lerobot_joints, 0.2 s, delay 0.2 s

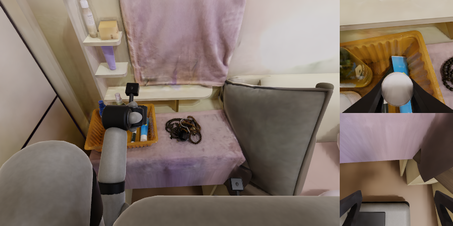R joints 57 31 -6 -134 12 26 16, 283 -163 -112, 67 -1 -74, -1 -100 0, 89. L joints 16 8 -1 -140 3 77 0, 524 188 109, 72 -4 -69, -5 -100 0, 30. Torso joints 595. Base. Camera 65 62 589, 70 0 -72, 0 -100 0
{"right_j1.pos": 56.6, "right_j2.pos": 31.5, "right_j3.pos": -5.8, "right_j4.pos": -133.5, "right_j5.pos": 12.2, "right_j6.pos": 26.2, "right_j7.pos": 15.7, "right_grip.pos": 99, "left_j1.pos": 15.6, "left_j2.pos": 8.1, "left_j3.pos": -1.2, "left_j4.pos": -140.4, "left_j5.pos": 3.4, "left_j6.pos": 77.1, "left_j7.pos": -0.5, "left_grip.pos": 33, "t1.pos": 594.9, "forward.pos": 0.0, "left.pos": 0.0, "turn_left.pos": 0.0}

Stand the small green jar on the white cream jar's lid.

{"right_j1.pos": 56.6, "right_j2.pos": 31.5, "right_j3.pos": -5.8, "right_j4.pos": -133.5, "right_j5.pos": 12.2, "right_j6.pos": 26.2, "right_j7.pos": 15.7, "right_grip.pos": 99, "left_j1.pos": 21.2, "left_j2.pos": 12.6, "left_j3.pos": 8.4, "left_j4.pos": -144.6, "left_j5.pos": 5.8, "left_j6.pos": 75.9, "left_j7.pos": -6.2, "left_grip.pos": 0, "t1.pos": 594.9, "forward.pos": -0.1, "left.pos": 0.1, "turn_left.pos": 0.0}
